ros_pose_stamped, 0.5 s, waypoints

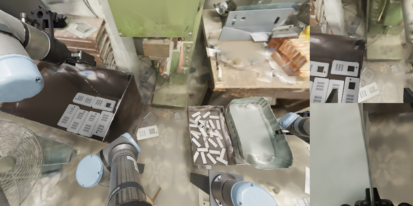R 354 -656 -56, 19 16 -97, 12 -98 -13, 6. L 373 352 430, 49 0 -87, 0 -100 0, 88. Camera 64 -9 760, 44 15 -88, 15 -98 -9
right_pose: {position: {x: 0.3541, y: -0.6560, z: -0.0561}, orientation: {x: -0.991, y: -0.053, z: -0.101, w: 0.073}}
right_gripper: {position: 0.0064}
left_pose: {position: {x: 0.3726, y: 0.3523, z: 0.4300}, orientation: {x: 0.967, y: 0.002, z: 0.254, w: 0.001}}
left_gripper: {position: 0.0876}

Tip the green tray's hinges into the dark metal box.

right_pose: {position: {x: 0.3530, y: -0.6553, z: -0.0589}, orientation: {x: -0.991, y: -0.052, z: -0.099, w: 0.074}}
right_gripper: {position: 0.0000}
